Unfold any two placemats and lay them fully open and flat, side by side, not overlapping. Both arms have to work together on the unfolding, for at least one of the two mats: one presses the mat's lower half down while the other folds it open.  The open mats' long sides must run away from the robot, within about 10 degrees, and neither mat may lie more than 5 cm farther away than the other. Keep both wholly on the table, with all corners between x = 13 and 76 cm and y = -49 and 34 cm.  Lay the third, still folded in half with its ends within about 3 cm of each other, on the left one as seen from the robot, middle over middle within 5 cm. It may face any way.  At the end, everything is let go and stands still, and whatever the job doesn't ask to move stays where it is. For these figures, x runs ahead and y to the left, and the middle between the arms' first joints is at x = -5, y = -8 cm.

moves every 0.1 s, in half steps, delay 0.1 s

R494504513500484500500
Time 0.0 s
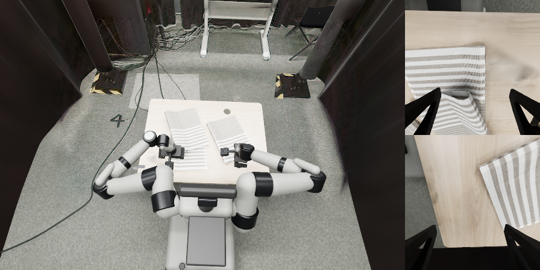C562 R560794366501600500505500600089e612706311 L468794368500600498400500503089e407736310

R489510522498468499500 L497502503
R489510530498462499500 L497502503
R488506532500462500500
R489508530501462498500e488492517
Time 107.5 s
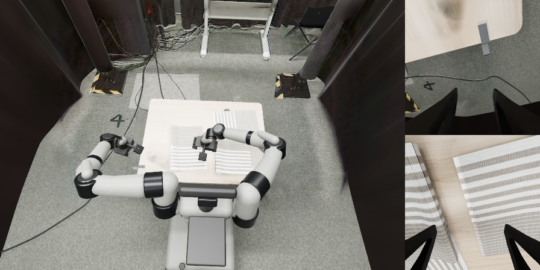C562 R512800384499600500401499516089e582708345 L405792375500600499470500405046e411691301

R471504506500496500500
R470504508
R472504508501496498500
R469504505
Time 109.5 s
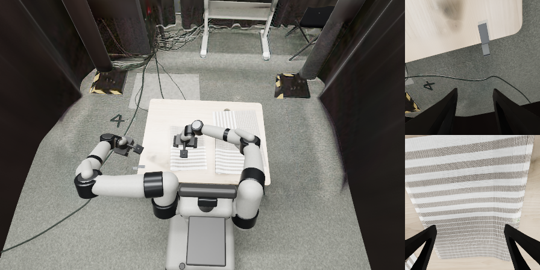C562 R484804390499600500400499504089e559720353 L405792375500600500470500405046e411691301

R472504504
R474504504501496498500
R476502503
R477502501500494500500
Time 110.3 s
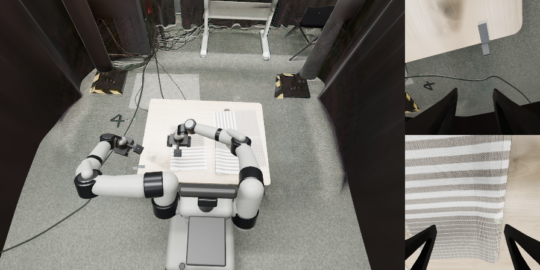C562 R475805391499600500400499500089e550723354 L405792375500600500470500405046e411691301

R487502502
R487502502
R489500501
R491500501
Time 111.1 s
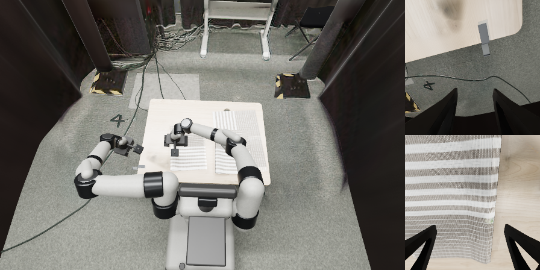C562 R471806392500600500400500498089e545724354 L405792375500600500470500405046e411691301

R487500500
R489500501
R491502501500498500500
R489502501
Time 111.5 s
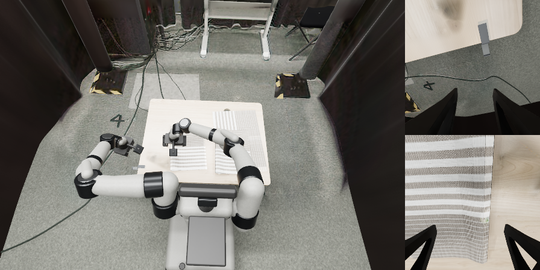C562 R469806392499600500400499497089e543724354 L405792375500600500470500405046e411691301

R493502502
R496500499
hold
hold
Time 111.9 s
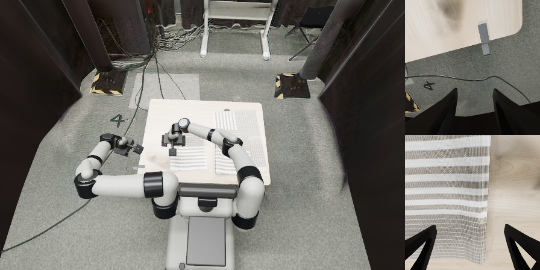C562 R468806393499600500400499497089e541725354 L405792375500600500470500405046e411691301

hold
R503528499503496499500
R506556500503494499500
R508572494498494499500
R504570493498494499500
R498546493
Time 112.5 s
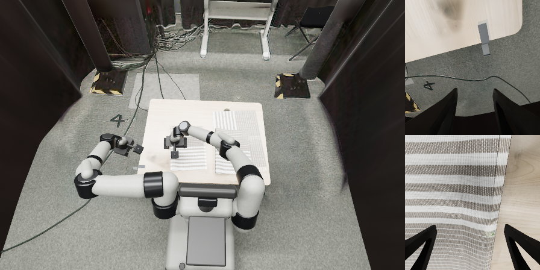C562 R470817393501600501400501494089e538729353 L405792375500600500470500405046e411691301

R490524491
R493508496499498502460
R494502498499498502460
R500500500500500500460
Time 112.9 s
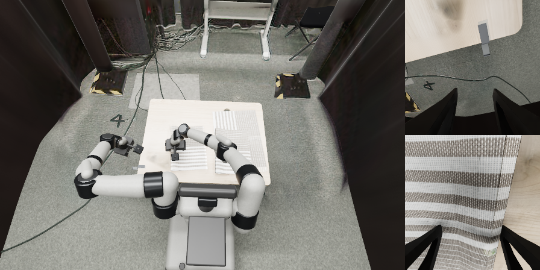C562 R469822392501600501400501492064e536731352 L405792375500600500470500405046e411691301

R502500501500502500460
R502502501500500500460
R510508501500500500475
R516512501499502497488
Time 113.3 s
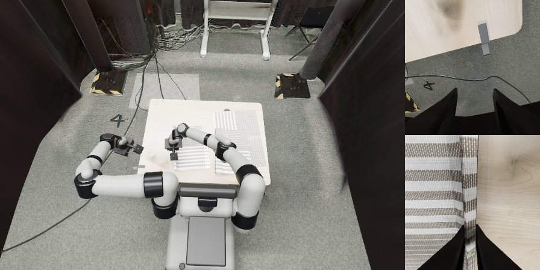C562 R467820392498600501400498491013e535731352 L405792375500600500470500405046e411691301

R516512501499502496489
R516512503499502496489
R516478501
R518444501
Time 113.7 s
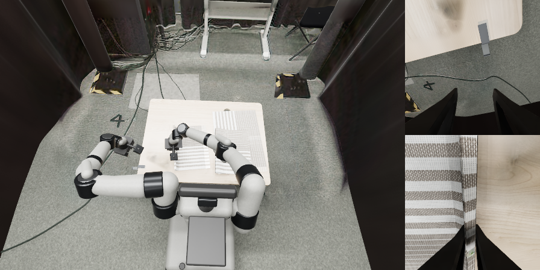C562 R467820392499600500400499491012e536730352 L405792375500600500470500405046e411691301

R521420506
R512406514
R512398510
R516396509
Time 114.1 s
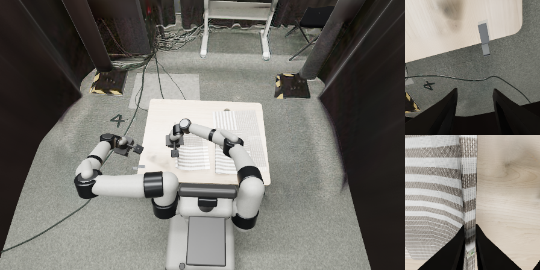C562 R470805391500600499400500491012e543723354 L405792375500600500470500405046e411691301

R518392510
R519392508
R518392501502512501490
R520392498502522501490
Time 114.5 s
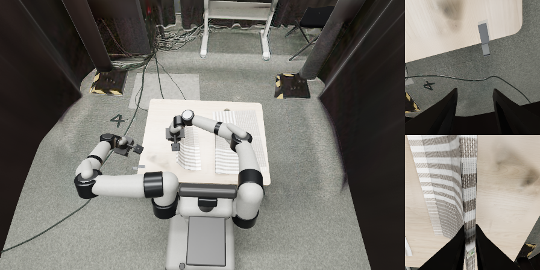C562 R473784391500600499400500492012e550712354 L405792375500600500470500405046e411691301

R521392492503528499490
R522392490503530499490e530412478
R514434494503518499490e514438483
R509474505505506497490
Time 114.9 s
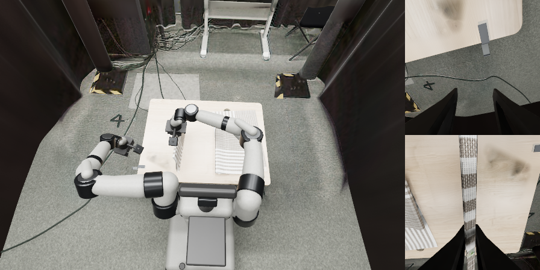C562 R476764389500600500401500510012e557700352 L405792375500600500470500405046e411691301

hold
hold
hold
hold
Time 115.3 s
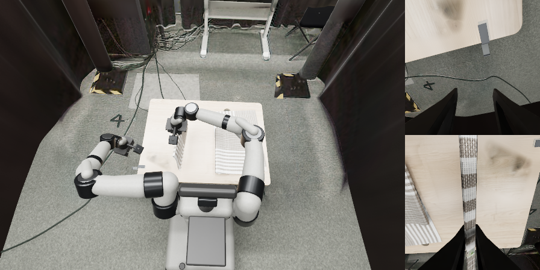C562 R477762389501600501401500511012e557696351 L405792375500600500470500405046e411691301

hold
hold
R500498485500516500490
R499498470500532500490
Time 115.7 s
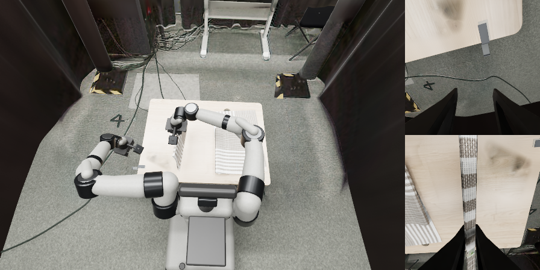C562 R477763389500600501401500514012e558696351 L405792375500600500470500405046e411691301

R497496461498534499490
R494488465502536501490
R495488467502536501490e497460482
R499492464500534500490e493462483
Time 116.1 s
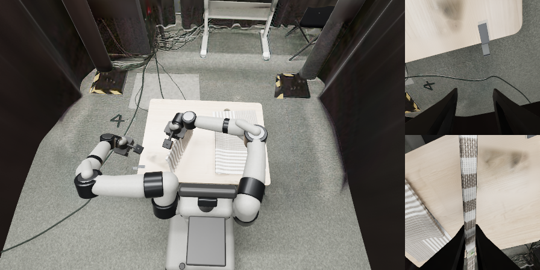C562 R476763381500600500408500540012e559692349 L405792375500600500470500405046e411691301

R497490468502536501490
R496490465502536501490
R497494463500536500490
R495494463500536500490
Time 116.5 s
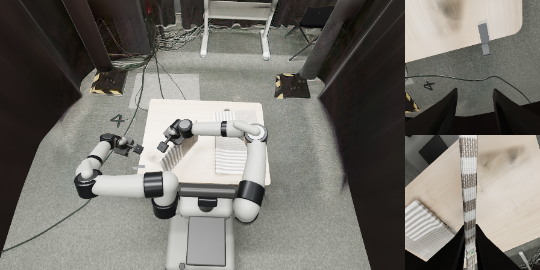C562 R476762375500600500423500563012e558687347 L405792375500600500470500405046e411691301

R493494462500534500490
R491494462500532500490
R491494468500534500490
R490496470500534500490
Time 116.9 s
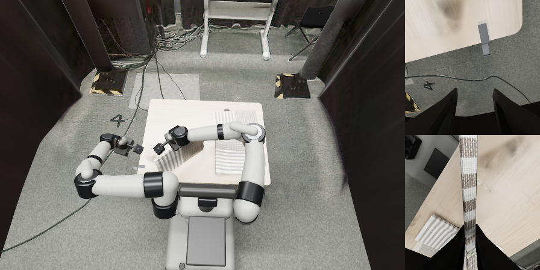C562 R476761368501600500443500582012e555687347 L405792375500600500470500405046e411691301

R490500472500534500490
R490502472499534502490
R492514472497534501490
R491522474496534501490
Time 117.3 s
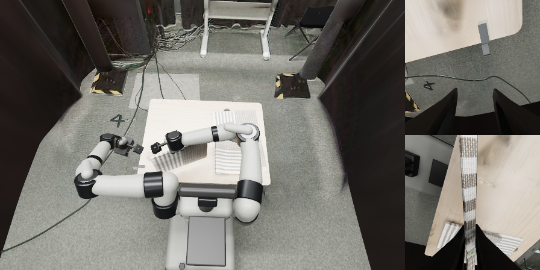C562 R475761364501600503467498594012e551691349 L405792375500600500470500405046e411691301

R491540495495534503490
R490550518497536503490
R496554541497526501490
R496550547498512499490
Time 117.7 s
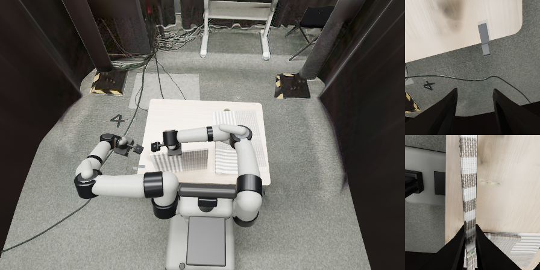C562 R475769365501600501491499600012e546701353 L405792375500600500470500405046e411691301

R495552544500506500490
R494548546499506502490
R494550546499506504490e475488492
R498552547499506502490e469490491
